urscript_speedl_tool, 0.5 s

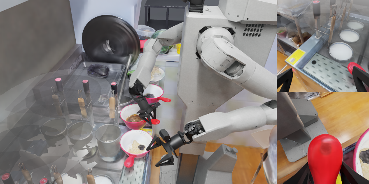R 81 881 987, 46 82 -34, -60 1 -80, 45. L 64 790 651, -85 38 -36, -39 0 92, 89. Camera 982, 0 56 83, 100 0 0

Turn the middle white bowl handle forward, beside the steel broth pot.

speedl(in_tool([-0.016, -0.076, -0.011, 0.27, -0.01, -0.37]), a=5) # right
rq_move(255) # right
speedl(in_tool([0.000, 0.000, 0.000, 0.00, 0.00, 0.00]), a=5) # left
rq_move(2) # left
